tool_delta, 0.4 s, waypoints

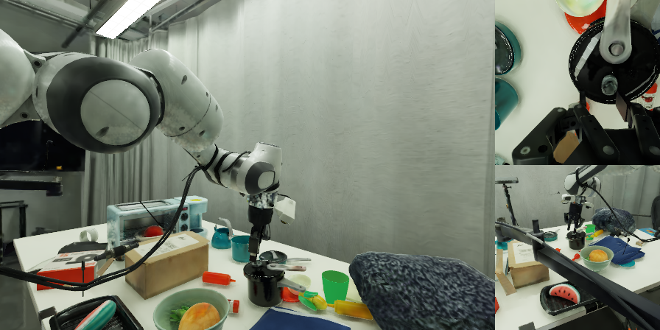R 25 299 747, -10 98 19, -21 16 -96, 44. Camera 429, 0 3 100, 100 -1 0

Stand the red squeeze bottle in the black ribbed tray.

R412477587489476508507
